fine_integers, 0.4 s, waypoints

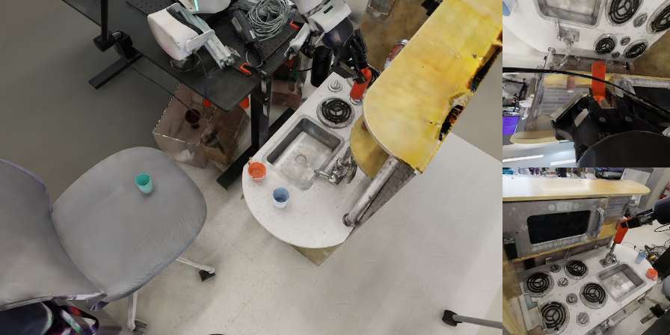R 626 -61 327, 68 17 -71, -24 97 1, 33. Camera 802 -668 934, -30 34 -89, 74 67 0
62626,-6096,32747,-2747,23484,1278,3321

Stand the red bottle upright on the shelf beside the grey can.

67620,-6077,34253,-1362,23598,508,18
